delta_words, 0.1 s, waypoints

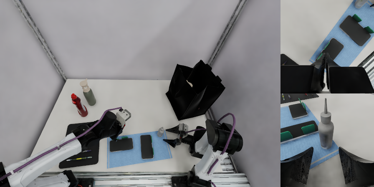R 180 804 307, -94 5 35, 35 0 94, 64. L -91 691 285, 49 71 50, 72 0 -70, 0. Camera 842, 2 79 62, 100 -2 0

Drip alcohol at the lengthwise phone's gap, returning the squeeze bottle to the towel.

R right 1 up 1 away 4 tipaway 1 cw 1 open 1 L tipaway 0
